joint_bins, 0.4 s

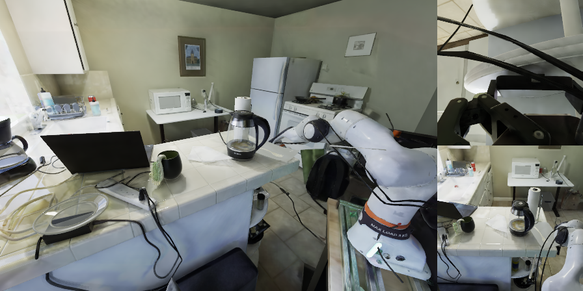R joints -49 76 4 -69 68 124 -136, 604 -383 25, 64 50 -58, -61 80 2, 84. Camera 269 674 771, 46 -79 -42, -86 -51 1

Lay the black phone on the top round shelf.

130 134 129 134 128 130 129 125
